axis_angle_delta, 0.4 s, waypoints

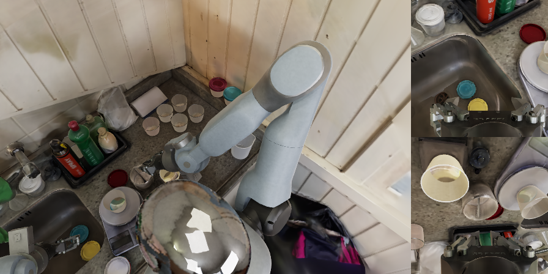R 408 -109 351, 64 26 -72, -18 97 19, 19. L 413 219 293, 40 -27 -87, -56 -83 0, 94. Camera -56 53 1200, 38 -40 -83, -72 -70 0

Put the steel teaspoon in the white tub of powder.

right position: -0.2 -0.2 1.1; rotation: 0.24 -0.76 -0.61 0.4; gripper: 2.0
left position: 0.0 0.0 0.0; rotation: -0.07 -0.90 -0.43 0.1; gripper: 9.5
